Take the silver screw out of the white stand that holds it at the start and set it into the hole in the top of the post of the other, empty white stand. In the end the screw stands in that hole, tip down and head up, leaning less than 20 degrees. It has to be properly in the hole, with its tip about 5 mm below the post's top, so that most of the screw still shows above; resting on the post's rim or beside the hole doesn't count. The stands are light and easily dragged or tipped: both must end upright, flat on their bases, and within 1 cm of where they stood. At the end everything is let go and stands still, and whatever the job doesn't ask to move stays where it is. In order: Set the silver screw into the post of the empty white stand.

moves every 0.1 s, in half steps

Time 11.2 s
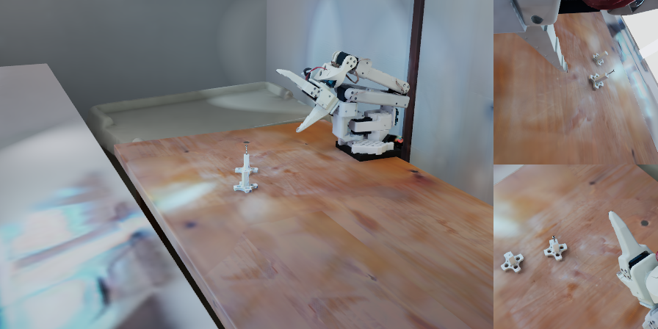C519 R519582539441579483576562520116

R493484496496504499500
R487470493490510499500
R477468492483522492486
R470476488479530485486
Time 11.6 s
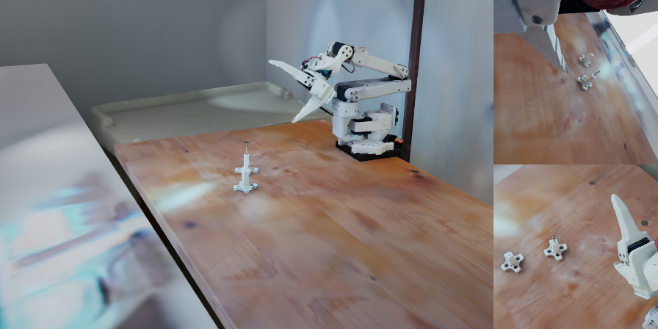C519 R516576539441579483580560504108

R463486484471540478474
R457490481467546476481
R456500477466552472470
R451506472466556472479
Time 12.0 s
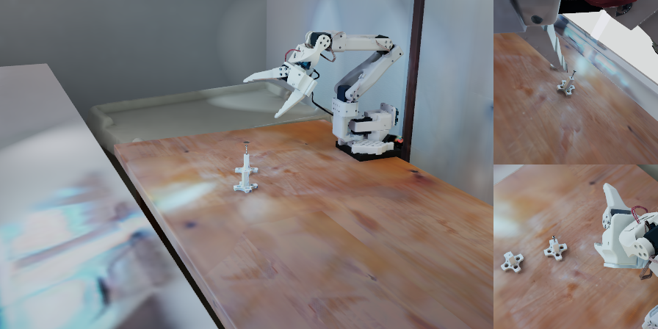C519 R507573535448584483581542460076

R457512472468558469468
R463514472470560468478
R468516472474556472471
R471518472476552476481
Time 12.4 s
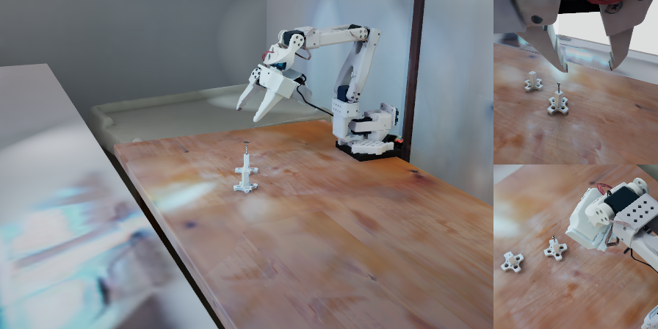C519 R498575529456589484560515421041

R476520474478544482478
R478520476483536489486
R493528485490524490488
R507532493496514490494
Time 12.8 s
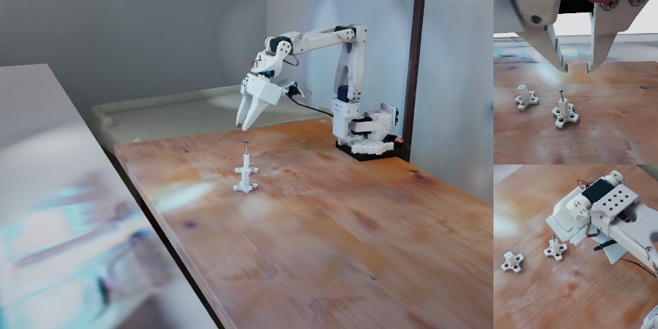C519 R495578526460590484540501408021

R508526497498506493500
R506520497
R504512499
R504508499
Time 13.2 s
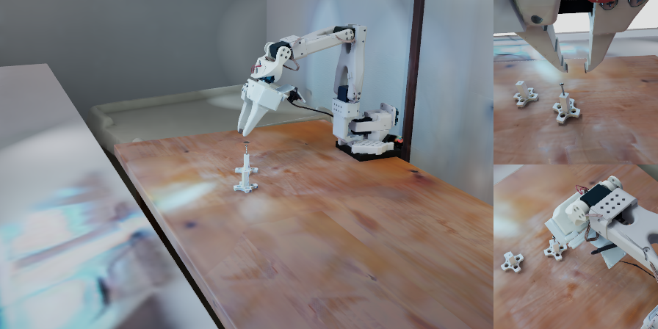C519 R495581526461591484539500408020

R503506497
R504506499
R503504497
R503504497
R503504500
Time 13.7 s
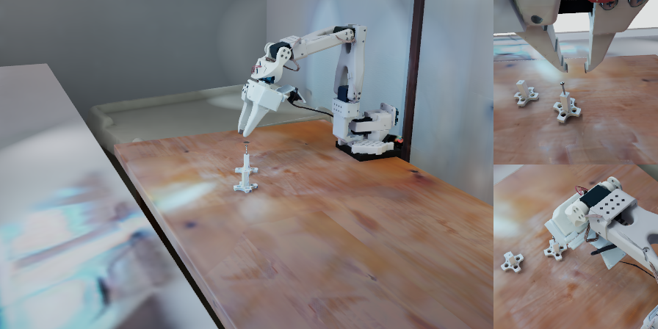C519 R495581526461591484539500408020

hold
hold
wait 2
R503508491500496500500
R505512486500494500500
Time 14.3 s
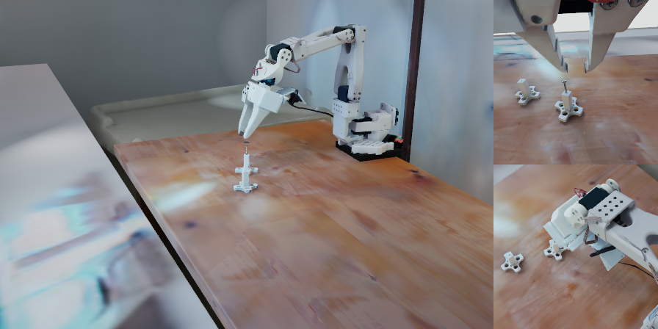C519 R496582525461591483540500408020

R508514486501494499500
R503508491
R503510497
R501512499
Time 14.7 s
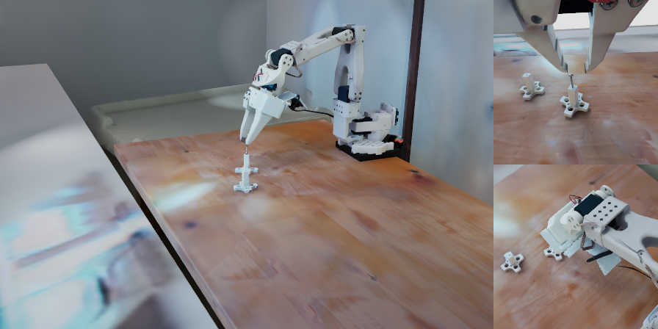C519 R496584523462591482542500409020

R503516500
R501512501501498499500
R501508501
R500508500
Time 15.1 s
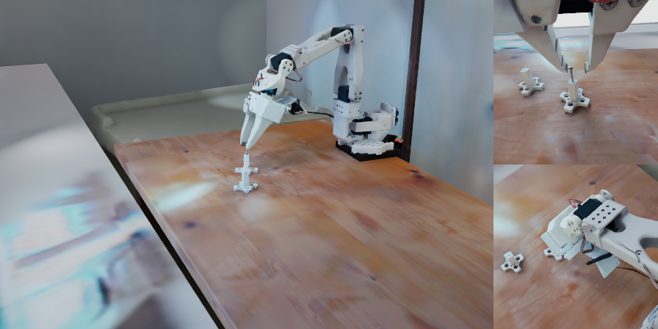C519 R496586523462591482542500409020

R500506500
hold
hold
hold
R499500499500500500491
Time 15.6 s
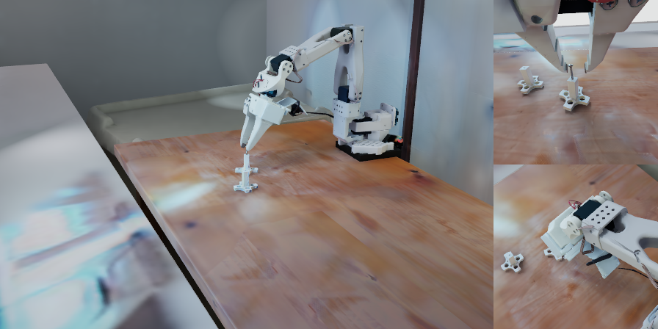C519 R497587523463591482542500409018

R499498499499500501491
R497498500500500503484
R499498499499500501488
hold
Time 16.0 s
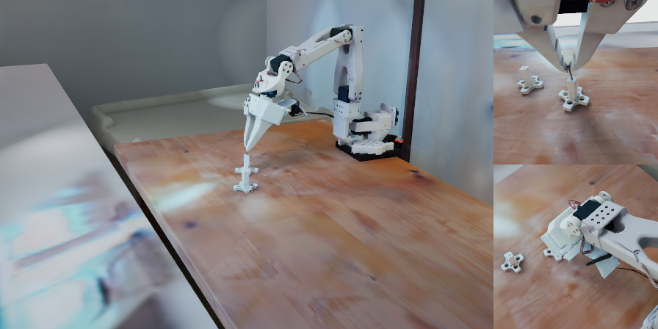C519 R496587523462591482542500409004

hold
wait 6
R497494500499500504498
R497488497497500506498
R496484499497500506498
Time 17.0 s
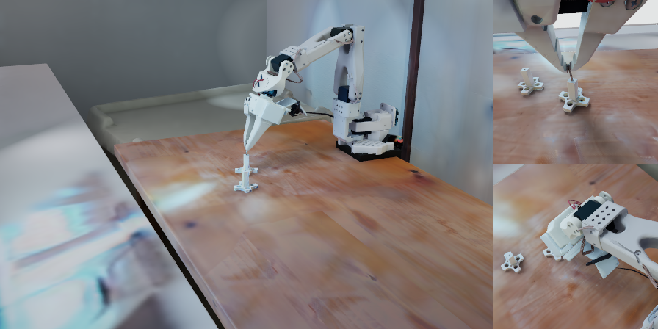C519 R496586523461590481543500410004

R496480499497500509498
R494470492497500506498
R493462487499498499498
R491464472496498499498
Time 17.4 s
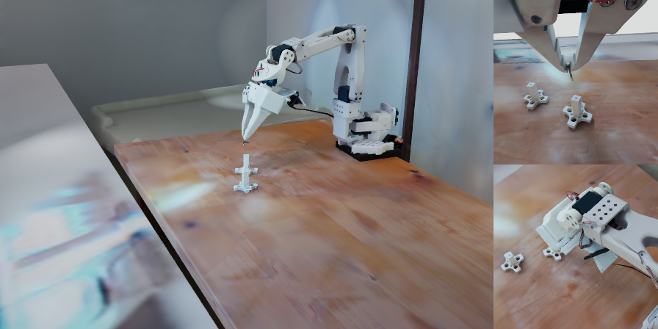C519 R495580520458588479544499410004

R489474462494498500498
R494494455496496496498
R496506452496496496498
R499508469
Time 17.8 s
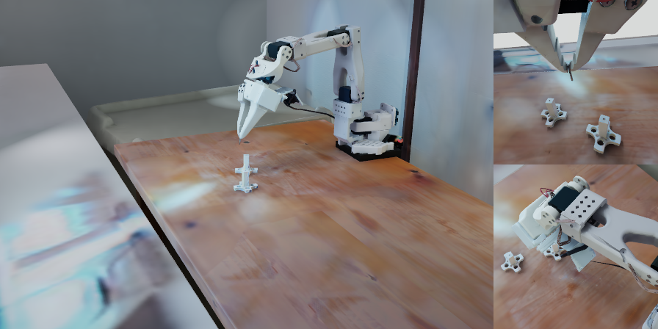C519 R493578511459587474546495412004

R500508475497498497498
R500510472496498499498
R500512472496498499498
R498508482
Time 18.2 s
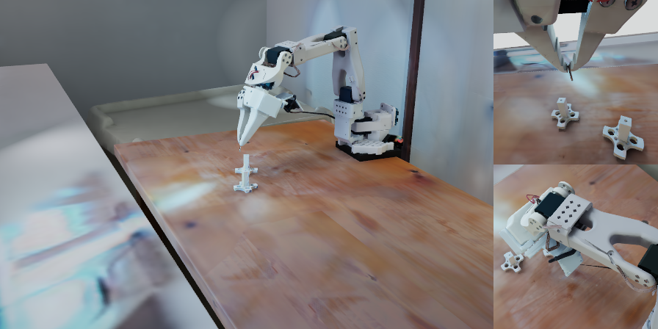C519 R493580507461587472548493412004

R503510491
R506512494500498497498
R507514496
R508518497
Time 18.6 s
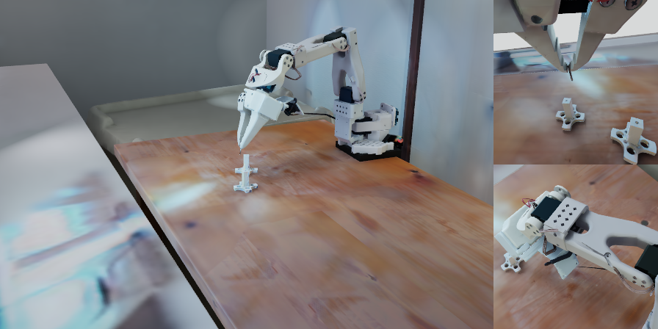C519 R494580505460587470549492413004

R507516498501500496498
R507512498
R504512499
R503510500
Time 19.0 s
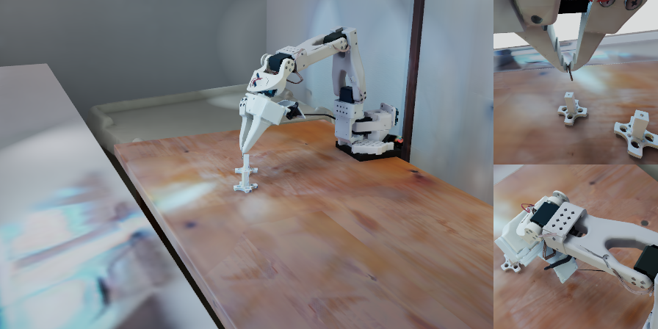C519 R494582504461587470549492413004

R501506501
R501506501
R501506501
R503506503
R501504501
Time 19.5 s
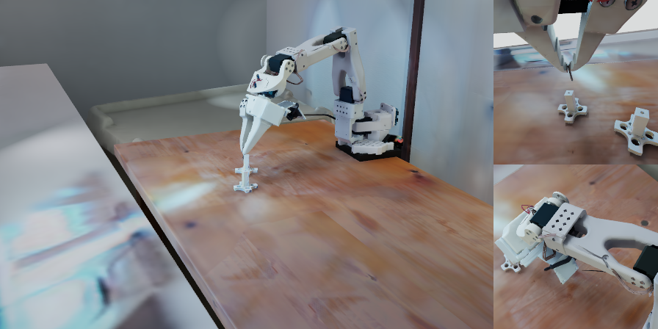C519 R495583504461587470549492413004

hold
hold
hold
hold
R501504499500502497498
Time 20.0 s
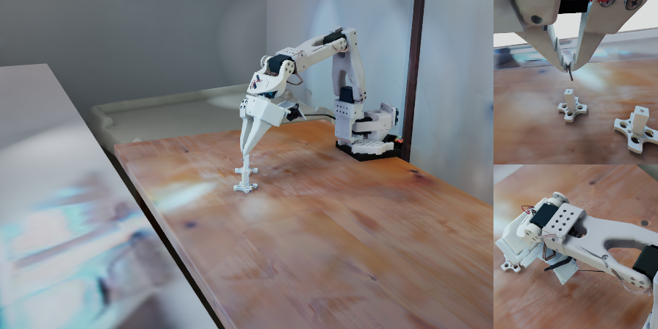C519 R495583504462588470548492413004

R504510496499504496498
R506512494497504497498
R503508494
R503508497499502499498
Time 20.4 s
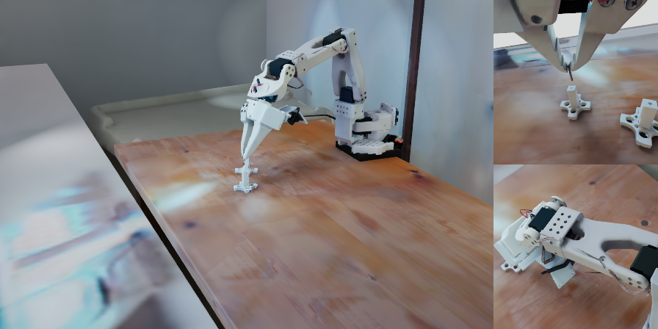C519 R495585503462587470546489412004

R504508499
R504508499
R503508500500502497498
R501506501
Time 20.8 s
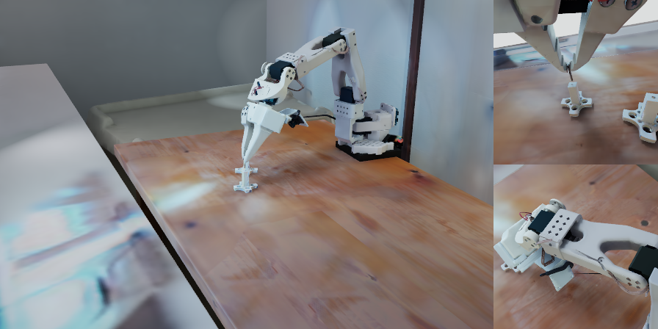C519 R495586503462588470544488411004

R503502500
hold
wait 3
R500502500496510496498
R501504501491522492498
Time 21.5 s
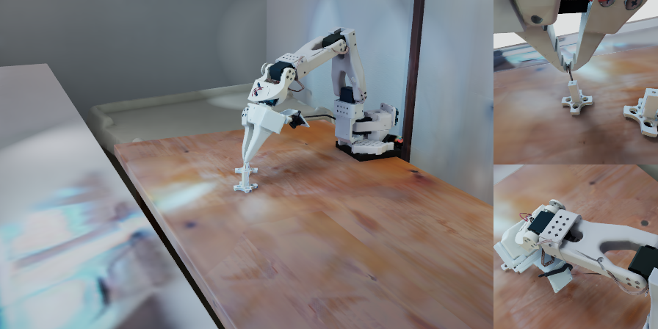C519 R496586503463588470539485409004

R501506501496514493498
R501508501
R501508501
R501508501501500499498
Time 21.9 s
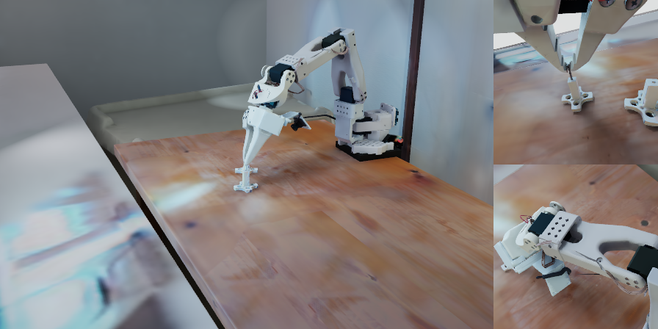C519 R496588503464588470535484408004

R500506500
R500506500
hold
hold
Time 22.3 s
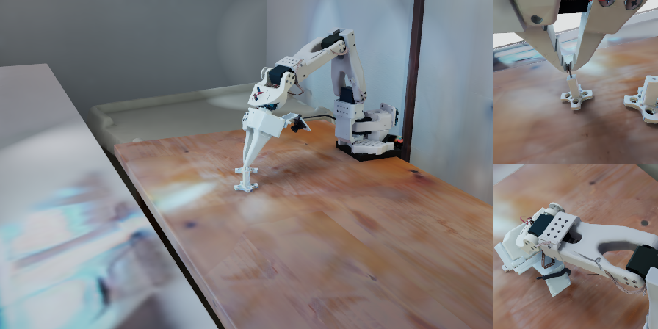C519 R496588503464589471535484408004

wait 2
R501500499501500499514
R501500499501500499507
R503500497500498500513
R501498496499498501508
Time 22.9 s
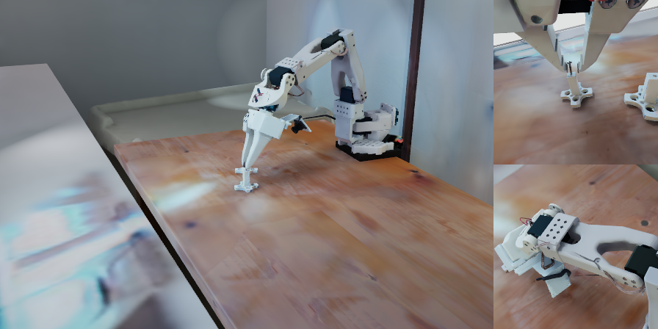C519 R496589503465589471535484408014

R497480492494498506506
R494466489490498510500
R500454494489498511500
R504446501490500510500
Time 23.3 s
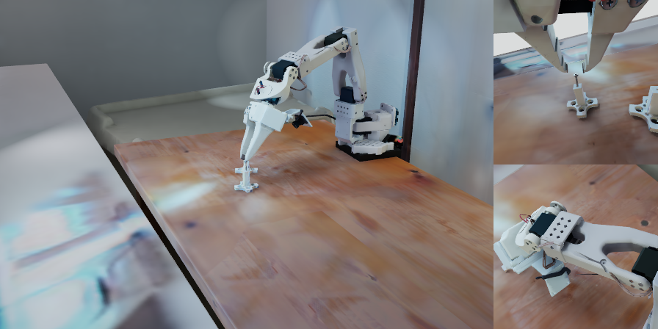C519 R496584502460586467537482409018

R511450508493500507500
R516458512494500506500
R516468512
R514476511
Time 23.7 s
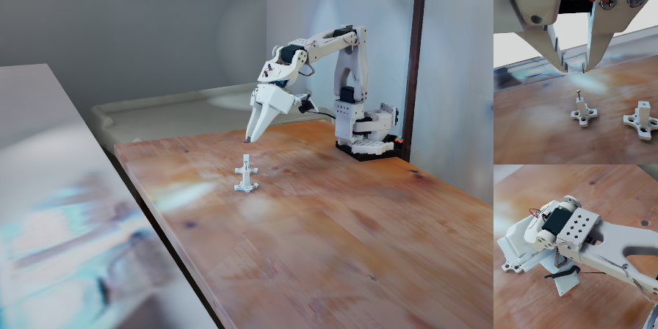C519 R499577504458583465538481409018

R510484507
R506486503
R503490500
R501492501
